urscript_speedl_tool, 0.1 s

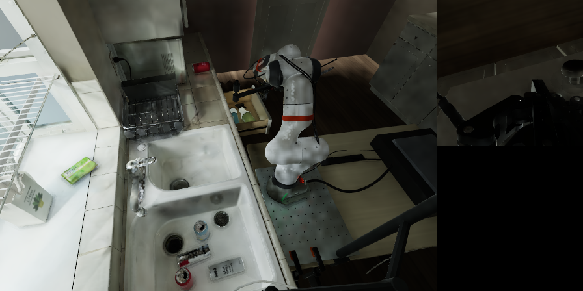R 298 1014 1192, -19 98 -7, -6 -8 -99, 0. Camera 900, 0 78 62, 100 0 0

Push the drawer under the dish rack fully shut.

speedl(in_tool([-0.196, 0.065, 0.061, -0.13, -0.35, -0.02]), a=5)
rq_move(254)
